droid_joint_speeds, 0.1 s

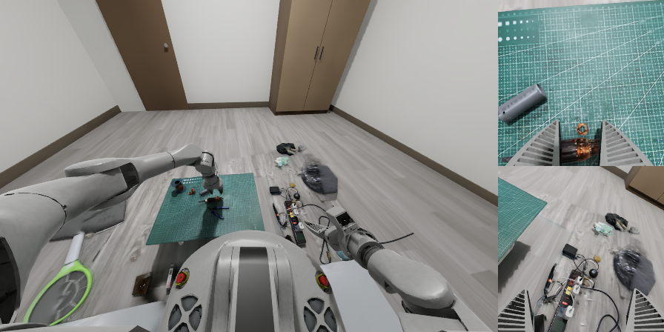R joints -109 -4 2 -165 -40 -47 32, 340 -269 243, 78 -1 -63, 32 -86 40, 119. L joints -8 38 78 -68 -117 44 48, 593 218 54, 26 3 -97, 5 -100 -1, 47. Base. Camera 44 23 756, 75 0 -66, 1 -100 2

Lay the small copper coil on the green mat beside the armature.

[0.00, 0.00, 0.00, 0.00, 0.00, 0.00, 0.00, 0.00, -0.04, 0.13, -0.07, -0.21, -0.17, 0.05, 0.20, 0.50, 0.000, 0.000, 0.00]
